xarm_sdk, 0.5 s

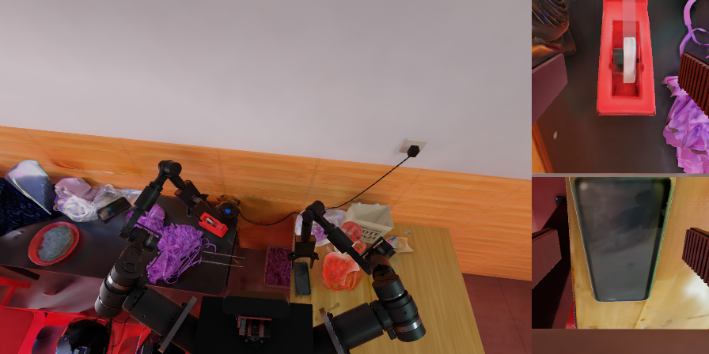R 294 -204 26, -34 -4 -94, 11 -99 0, 86. L 512 316 113, -20 -43 -88, -90 43 0, 80. Camera -146 -12 1464, 57 1 -82, 6 -100 3
right.set_servo_cartesian([293.8, -204.4, 26.1, 179.8, 19.9, 6.1])
right.set_gripper_position(850)
left.set_servo_cartesian([511.9, 316.2, 113.3, -179.8, -28.1, -115.7])
left.set_gripper_position(796)

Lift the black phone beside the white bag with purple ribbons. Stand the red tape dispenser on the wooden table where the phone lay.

right.set_servo_cartesian([278.2, -206.8, -11.2, 179.8, 19.9, 6.2])
left.set_servo_cartesian([496.3, 294.8, 47.5, -179.8, -28.0, -115.7])
left.set_gripper_position(787)
